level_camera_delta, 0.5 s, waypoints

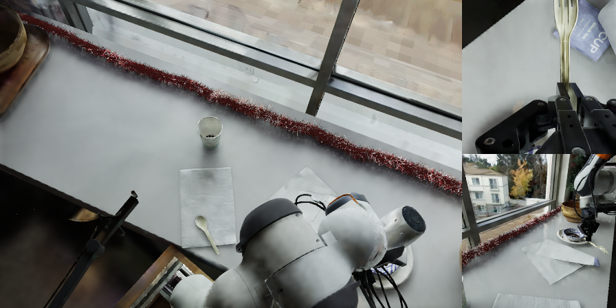R 354 1196 221, -24 96 -15, -50 1 87, 9. Camera 1270, 1 89 45, 100 -1 0

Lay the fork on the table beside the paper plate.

R559488481501597501491
